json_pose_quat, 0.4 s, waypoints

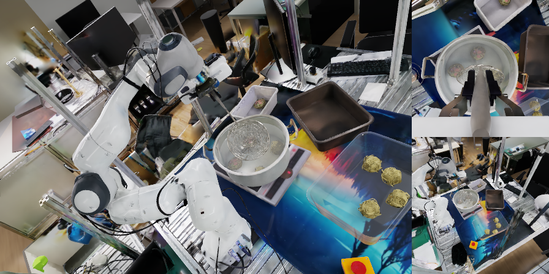R 293 191 447, 31 20 -93, 87 -46 19, 12. Camera -93 -518 1006, 26 70 -66, 69 -62 -38
{"arm": {"position": [0.293, 0.191, 0.447], "rotation": [0.006, -0.833, -0.521, -0.187], "gripper": 0.012}}

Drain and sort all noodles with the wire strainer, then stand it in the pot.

{"arm": {"position": [0.294, 0.193, 0.395], "rotation": [0.000, -0.835, -0.518, -0.189], "gripper": 0.000}}
